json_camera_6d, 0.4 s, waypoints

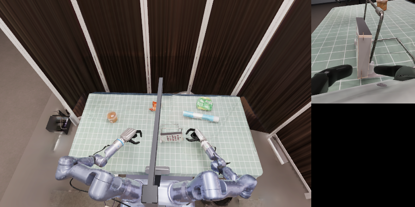R 229 243 1271, -92 15 35, 11 -77 63, 32, tips 4 99 111, -6 127 137, -12 84 79, -28 86 69, -45 90 61. L -110 254 1221, 75 48 44, 34 -86 37, 33, tips -6 95 117, 11 125 142, 15 85 84, 32 86 77, 52 89 73. Camera 1269, -2 -57 -82
{"right": {"position": [0.229, 0.243, 1.271], "rotation": [-0.365, -0.625, -0.690, 0.112, -0.765, 0.634], "gripper": 0.032, "thumb": [0.004, 0.099, 0.111], "index": [-0.006, 0.127, 0.137], "middle": [-0.012, 0.084, 0.079], "ring": [-0.028, 0.086, 0.069], "little": [-0.045, 0.090, 0.061]}, "left": {"position": [-0.110, 0.254, 1.221], "rotation": [-0.565, 0.133, 0.814, 0.335, -0.864, 0.375], "gripper": 0.033, "thumb": [-0.006, 0.095, 0.117], "index": [0.011, 0.125, 0.142], "middle": [0.015, 0.085, 0.084], "ring": [0.032, 0.086, 0.077], "little": [0.052, 0.089, 0.073]}}

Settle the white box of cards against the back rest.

{"right": {"position": [0.215, 0.248, 1.280], "rotation": [-0.413, -0.632, -0.656, 0.022, -0.727, 0.686], "gripper": 0.039, "thumb": [0.004, 0.099, 0.111], "index": [-0.006, 0.127, 0.137], "middle": [-0.012, 0.084, 0.079], "ring": [-0.028, 0.086, 0.069], "little": [-0.045, 0.090, 0.061]}, "left": {"position": [-0.050, 0.258, 1.235], "rotation": [-0.469, 0.240, 0.850, 0.183, -0.915, 0.359], "gripper": 0.038, "thumb": [-0.006, 0.095, 0.116], "index": [0.011, 0.124, 0.142], "middle": [0.015, 0.085, 0.084], "ring": [0.032, 0.086, 0.077], "little": [0.052, 0.089, 0.074]}}
